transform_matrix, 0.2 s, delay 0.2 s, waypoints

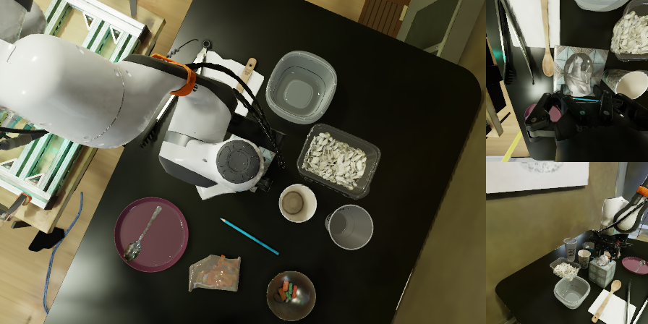R 460 41 136, 0 0 -100, 100 6 0, 73. Camera 497 -5 1216, -4 7 -100, 89 46 0
matrix: -0.057 0.998 0.004 0.460 0.998 0.057 0.000 0.041 0.000 0.004 -1.000 0.136; gripper: 0.073

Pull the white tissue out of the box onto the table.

matrix: -0.065 0.998 0.001 0.460 0.998 0.065 0.000 0.041 0.000 0.001 -1.000 0.140; gripper: 0.030
